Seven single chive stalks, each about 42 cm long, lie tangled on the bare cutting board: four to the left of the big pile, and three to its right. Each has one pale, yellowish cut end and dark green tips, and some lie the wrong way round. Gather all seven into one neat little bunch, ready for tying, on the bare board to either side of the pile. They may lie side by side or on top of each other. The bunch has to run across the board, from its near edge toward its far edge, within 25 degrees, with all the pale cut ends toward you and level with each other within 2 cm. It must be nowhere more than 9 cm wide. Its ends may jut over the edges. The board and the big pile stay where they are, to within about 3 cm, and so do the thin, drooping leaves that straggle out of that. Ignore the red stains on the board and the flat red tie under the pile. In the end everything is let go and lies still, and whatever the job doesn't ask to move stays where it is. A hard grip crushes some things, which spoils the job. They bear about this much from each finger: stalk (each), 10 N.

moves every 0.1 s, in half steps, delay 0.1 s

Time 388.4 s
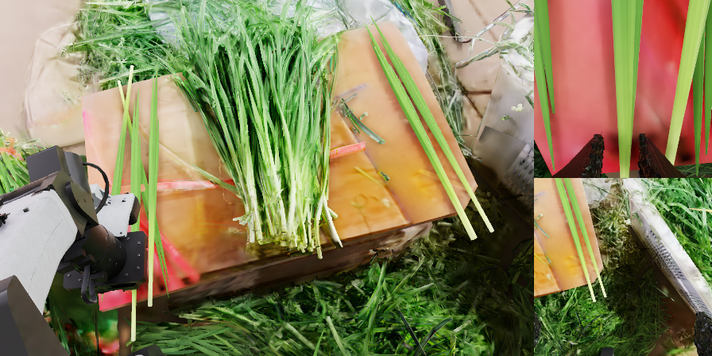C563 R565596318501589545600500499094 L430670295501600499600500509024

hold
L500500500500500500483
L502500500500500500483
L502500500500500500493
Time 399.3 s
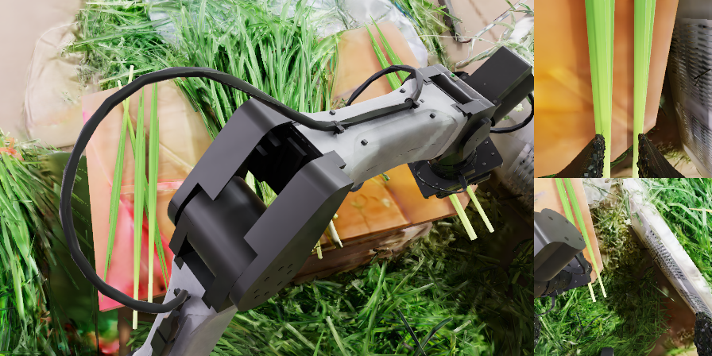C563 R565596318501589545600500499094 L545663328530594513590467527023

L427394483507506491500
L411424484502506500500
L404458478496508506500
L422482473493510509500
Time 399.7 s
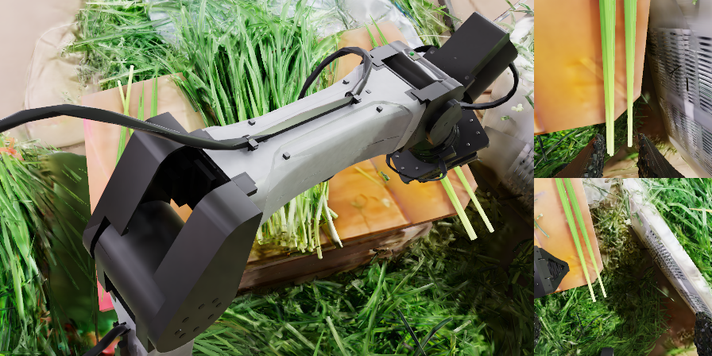C563 R565596318501589545600500499094 L535648327534592519589462526023

L422484469493510509500
L420480469492512507500
L410476466492512507500
L426476471492510505500
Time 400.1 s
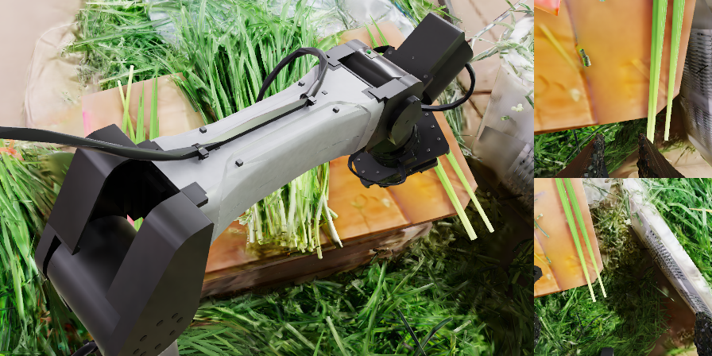C563 R565596318501589545600500499094 L522648325528595516592468525023

L426480469492510505500
L422488465490512505500
L407492462490512507500
L424488467490512505500
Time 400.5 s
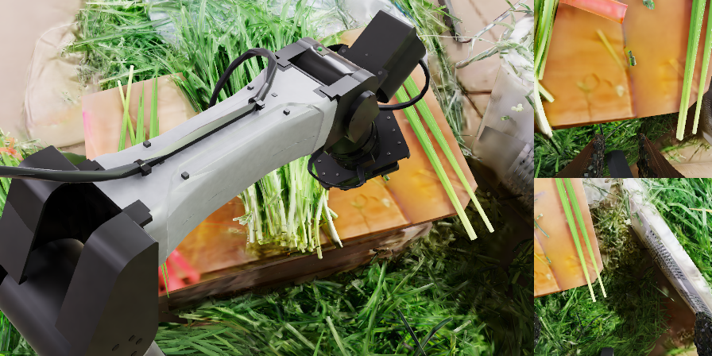C563 R565596318501589545600500499094 L510647322525596513593473524023

L428486467492512505500
L425490463490514505500
L409494458490512507500
L425492463490512505500
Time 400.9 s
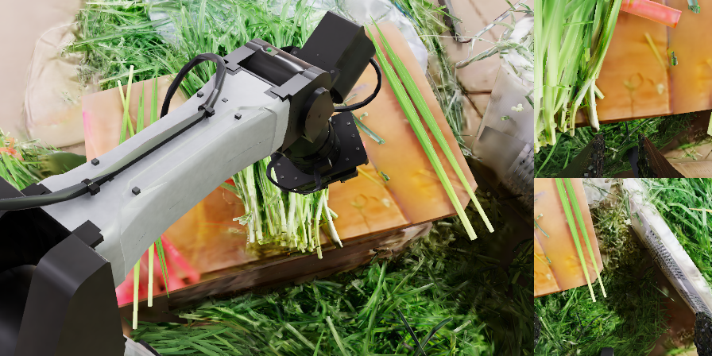C563 R565596318501589545600500499094 L498646320521597511595477523023

L427490461490512505500
L425492459490514505500
L411494456490514505500
L427494459490512503500
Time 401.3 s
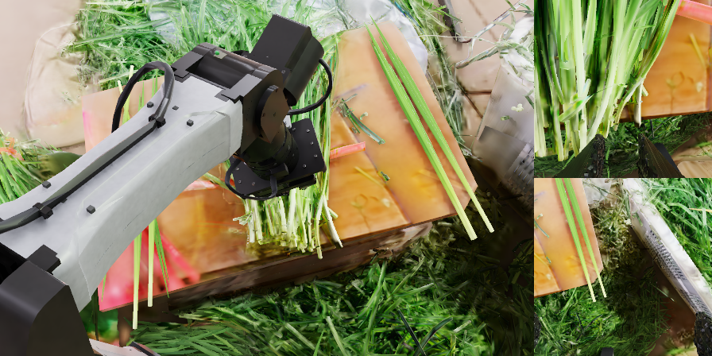C563 R565596318501589545600500499094 L486645318517598509596481521023

L431492458490514505500
L429494457490514505500
L415496454490514507500
L431496456490512505500
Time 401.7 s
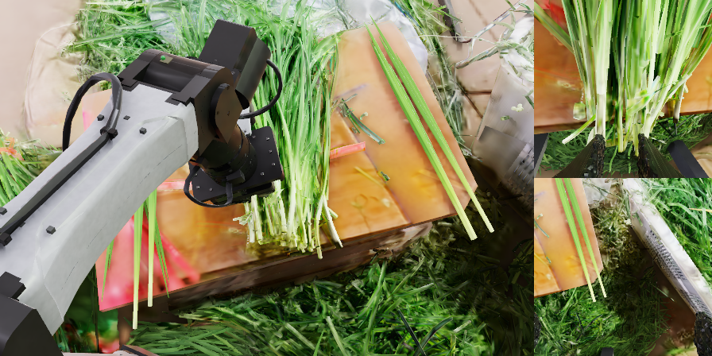C563 R565596318501589545600500499094 L474645315514599507597485520023

L431496456490514505500
L427498455490516507500
L413498452491514509500
L431496456492514507500
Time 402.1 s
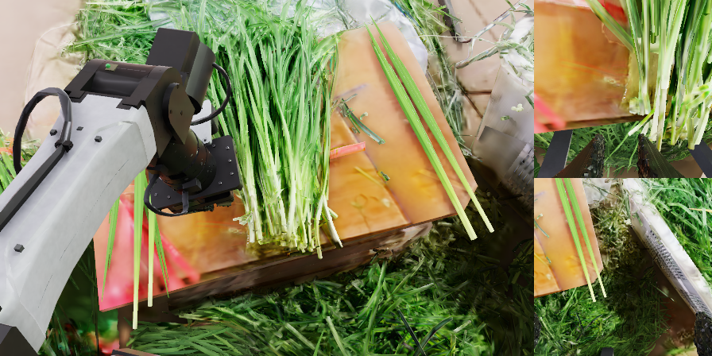C563 R565596318501589545600500499094 L462645313512599505597488519023

L431500456492516507500
L427504455491516509500
L415508452491514511500
L433504456493514509500
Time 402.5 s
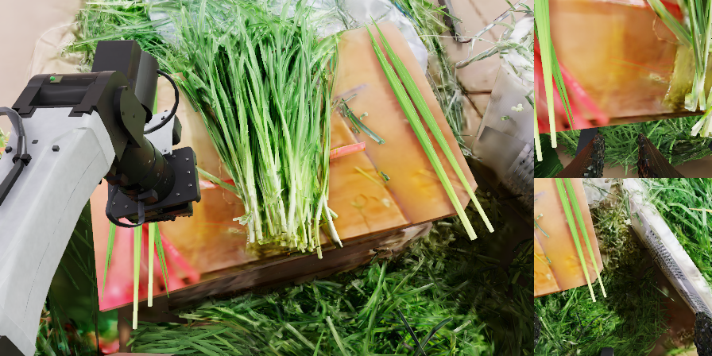C563 R565596318501589545600500499094 L449646310508600504598492517023

L439518458492516507500
L441530460492516507500
L435540462492514507500
L448530477498514506500
